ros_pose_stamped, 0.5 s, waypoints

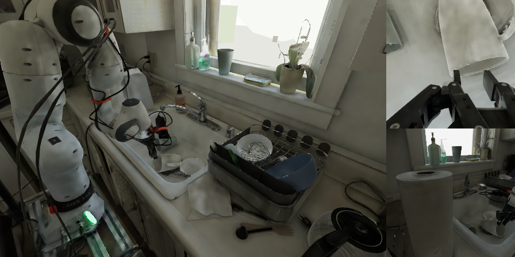R 377 95 -67, 24 7 -97, -45 -88 -18, 31. Camera 4 -594 577, 58 61 -54, 73 -69 -1
pose: {position: {x: 0.3772, y: 0.0953, z: -0.0672}, orientation: {x: -0.962, y: 0.242, z: -0.108, w: 0.064}}
gripper: {position: 0.0313}

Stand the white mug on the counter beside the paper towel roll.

pose: {position: {x: 0.3746, y: 0.1172, z: -0.0791}, orientation: {x: -0.983, y: 0.118, z: -0.115, w: 0.079}}
gripper: {position: 0.0314}
